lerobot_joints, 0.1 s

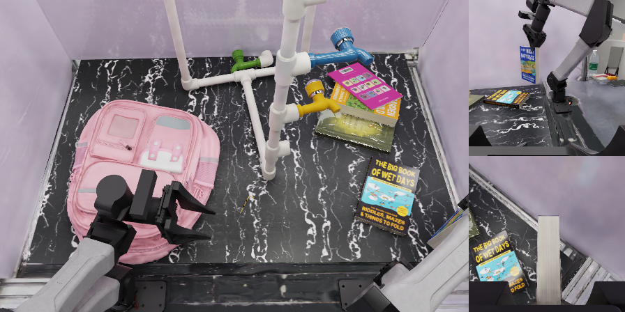R joints -52 51 74 -78 -1 -1, 103 -430 242, 38 -44 -81, -76 -64 -1, 24. L joints -18 44 13 32 81 1, 115 94 177, -15 -99 0, -99 15 -2, 52. Camera -175 17 953, 51 2 -86, 0 -100 -3
{"right_j1.pos": -51.5, "right_j2.pos": 50.6, "right_j3.pos": 74.0, "right_j4.pos": -77.6, "right_j5.pos": -1.4, "right_j6.pos": -0.9, "right_grip.pos": 33, "left_j1.pos": -17.5, "left_j2.pos": 44.3, "left_j3.pos": 12.8, "left_j4.pos": 31.8, "left_j5.pos": 81.0, "left_j6.pos": 0.8, "left_grip.pos": 70}

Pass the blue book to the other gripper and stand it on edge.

{"right_j1.pos": -52.8, "right_j2.pos": 48.8, "right_j3.pos": 65.9, "right_j4.pos": -73.7, "right_j5.pos": -1.2, "right_j6.pos": -2.1, "right_grip.pos": 0, "left_j1.pos": -17.3, "left_j2.pos": 45.2, "left_j3.pos": 12.0, "left_j4.pos": 32.3, "left_j5.pos": 79.3, "left_j6.pos": -0.6, "left_grip.pos": 71}
